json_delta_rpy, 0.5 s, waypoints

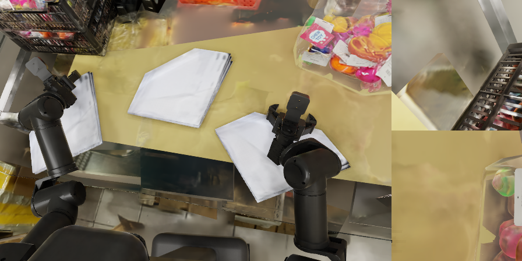R 522 -370 -2, 71 -26 -66, -34 -94 0, 94. L 647 489 0, 56 50 -66, 67 -74 0, 94. Camera 160 -196 852, 32 16 -93, 6 -99 -15

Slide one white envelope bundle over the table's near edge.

{"right": {"position": {"x": -40.5, "y": 13.2, "z": 1.9}, "rotation": {"roll": -0.2, "pitch": 0.9, "yaw": 0.5}}, "left": {"position": {"x": -39.6, "y": -54.8, "z": 0.6}, "rotation": {"roll": -0.1, "pitch": 0.5, "yaw": -10.0}}}
